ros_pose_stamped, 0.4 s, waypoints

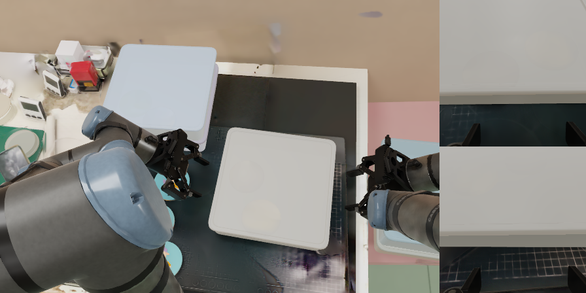R 430 -216 44, 10 69 -72, 99 -13 0, 87. L 450 137 51, -9 -68 -73, -99 14 -1, 87. Camera 13 -7 987, 49 10 -86, 6 -99 -8
right_pose: {position: {x: 0.4301, y: -0.2157, z: 0.0439}, orientation: {x: -0.697, y: -0.611, z: -0.283, w: 0.245}}
right_gripper: {position: 0.0871}
left_pose: {position: {x: 0.4496, y: 0.1366, z: 0.0506}, orientation: {x: 0.607, y: -0.703, z: 0.245, w: 0.277}}
left_gripper: {position: 0.0872}

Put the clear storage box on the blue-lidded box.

right_pose: {position: {x: 0.4248, y: -0.2015, z: 0.0318}, orientation: {x: -0.698, y: -0.611, z: -0.283, w: 0.245}}
right_gripper: {position: 0.0869}
left_pose: {position: {x: 0.4488, y: 0.1258, z: 0.0325}, orientation: {x: 0.608, y: -0.703, z: 0.245, w: 0.277}}
left_gripper: {position: 0.0871}
